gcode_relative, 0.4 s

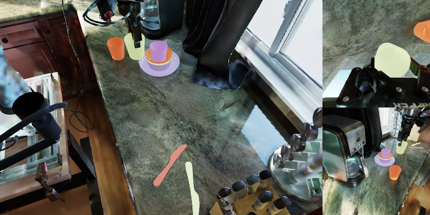R 470 9 187, 2 0 -100, 0 100 0, 77. Camera 337 -672 679, 20 57 -80, 94 -34 -1

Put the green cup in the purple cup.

G91 G1 X41.3 Y14.6 Z17.7 A0.0 B0.0 C0.0 S36.4
